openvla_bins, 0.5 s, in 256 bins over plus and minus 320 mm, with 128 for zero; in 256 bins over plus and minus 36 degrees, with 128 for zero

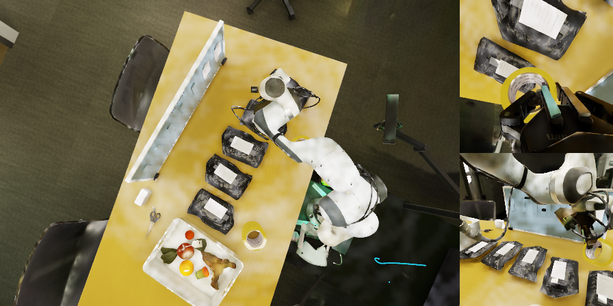R 158 -291 1282, 1 -21 98, -100 -2 0, 23. Camera 1432, 0 -7 -100

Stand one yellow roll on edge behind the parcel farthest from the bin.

114 108 142 174 129 129 1
